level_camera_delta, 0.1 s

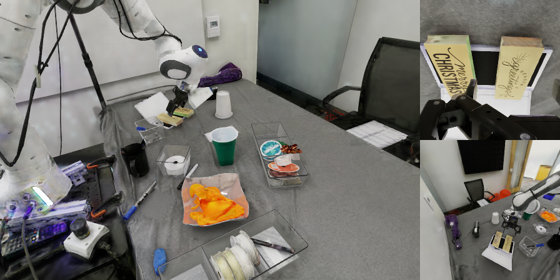R -200 515 1013, -42 85 31, -54 4 -84, 84. Camera 588, -4 56 83, 100 8 0

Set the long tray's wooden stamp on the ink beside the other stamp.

R496432490497501504501
